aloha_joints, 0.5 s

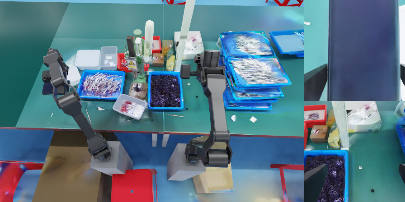R joints -1 70 75 -44 -1 0, 354 -230 292, 77 0 -64, 0 -100 0, 86. L joints 31 122 106 -65 -20 -66, 349 514 109, -5 37 -93, 99 17 1, 79. Camera -176 -29 941, 47 2 -88, 4 -100 0
[0.549, 2.121, 1.852, -1.141, -0.349, -1.157, 0.92, -0.013, 1.224, 1.305, -0.775, -0.009, -0.007, 1.00]

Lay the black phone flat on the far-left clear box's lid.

[0.476, 2.392, 2.225, -1.139, -0.289, -0.823, 0.78, -0.013, 1.224, 1.305, -0.775, -0.009, -0.007, 1.00]
